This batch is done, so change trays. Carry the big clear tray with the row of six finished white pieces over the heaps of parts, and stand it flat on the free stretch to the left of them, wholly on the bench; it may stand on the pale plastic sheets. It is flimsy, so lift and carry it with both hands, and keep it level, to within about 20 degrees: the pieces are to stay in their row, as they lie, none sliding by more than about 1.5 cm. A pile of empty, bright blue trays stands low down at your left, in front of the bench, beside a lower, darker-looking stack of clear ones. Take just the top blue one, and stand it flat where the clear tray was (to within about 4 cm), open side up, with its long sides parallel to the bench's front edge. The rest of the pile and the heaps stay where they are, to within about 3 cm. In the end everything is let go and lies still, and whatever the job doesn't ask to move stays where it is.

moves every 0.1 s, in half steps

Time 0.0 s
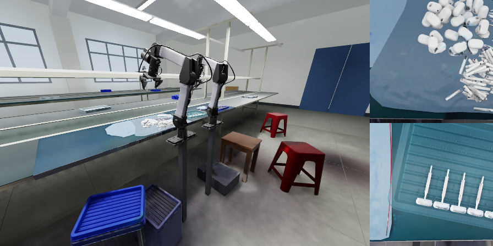C518 R517516562469589533571499570094 L438513482465587535570499572094

R510512512502502502500 L509508518
R519526526 L518518534502502502500
R531540541505504505491 L530528557504504503493
R535536552510504510491 L534530566505502505493
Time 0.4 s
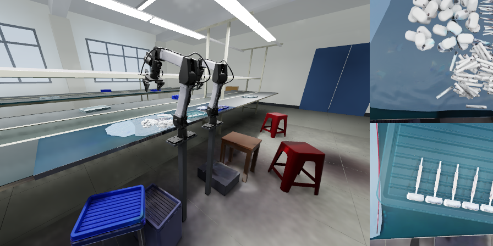C518 R521523566472591531574500567089 L442518488469589534573499568089

R529528550514500513494 L528516563509498508500
R526520554518498514492 L527512562512494511500
R523522558520498514493 L524514566512492511500
R524522556520498514500 L524516564512492511500
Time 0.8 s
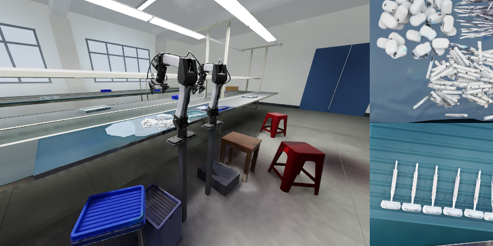C518 R528532574472590534577501563080 L448523499469588536576500565088

R525524558520498514493 L523514568512492511492
R525522560520498514493 L523516570513492509492
R523522560520498514495 L521518569511494508495
R525526562518498512492 L521526571511494506495
